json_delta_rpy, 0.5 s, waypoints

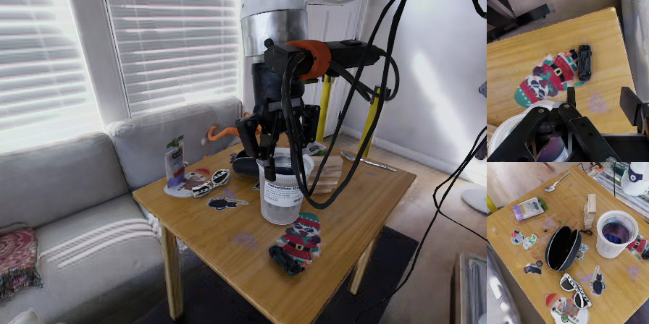R 480 263 191, -22 10 -97, 43 90 0, 50. Camera 331 598 418, 48 -71 -51, -82 -57 1

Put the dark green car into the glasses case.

{"arm": {"position": {"x": -19.8, "y": 12.5, "z": -143.1}, "rotation": {"roll": -0.9, "pitch": -1.7, "yaw": 0.6}, "grip": 0.56}}
